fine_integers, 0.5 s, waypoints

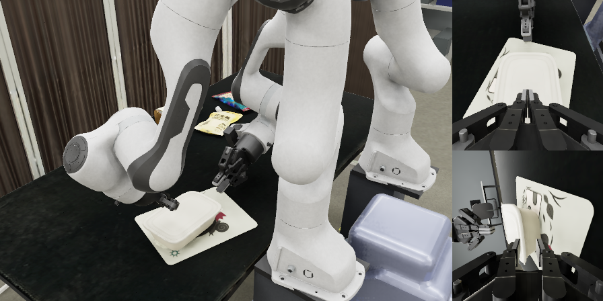R 280 188 63, 1 92 -38, -12 -38 -92, 23. L 280 371 107, -1 -66 -75, -100 1 1, 1. Camera -356 947 781, 54 -66 -53, -78 -63 0
28032,18797,6272,-19596,1210,642,2330,27990,37115,10663,17902,-18027,6732,149

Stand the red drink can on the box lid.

29327,10839,14272,-22189,8814,3347,2399,28234,48892,8263,15955,-16211,8745,46
